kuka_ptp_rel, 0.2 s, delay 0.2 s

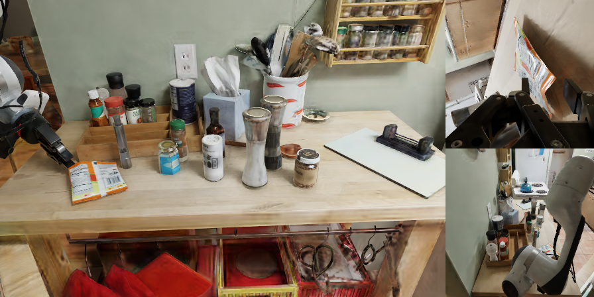R joints 13 28 51 -132 -54 84 95, 287 201 49, 29 -84 -46, 8 50 -86, 43. Camera 183 -575 460, 54 68 -50, 77 -63 -3

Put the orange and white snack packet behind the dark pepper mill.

PTP_REL {A1 -0.65, A2 -0.49, A3 -0.14, A4 -0.87, A5 -0.40, A6 0.91, A7 -0.25}
GRIP(43.2)
